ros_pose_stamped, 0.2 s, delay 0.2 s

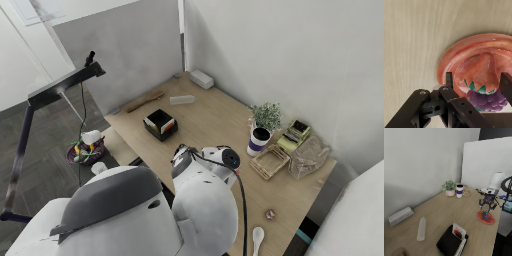R 490 -20 47, -2 33 -94, -99 -11 -2, 59. Camera 212 -241 868, 45 43 -78, 70 -72 0
pose: {position: {x: 0.4903, y: -0.0198, z: 0.0467}, orientation: {x: -0.737, y: 0.655, z: 0.117, w: 0.119}}
gripper: {position: 0.0587}

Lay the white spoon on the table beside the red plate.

pose: {position: {x: 0.4745, y: -0.0865, z: 0.0735}, orientation: {x: -0.670, y: 0.733, z: 0.090, w: 0.073}}
gripper: {position: 0.0499}
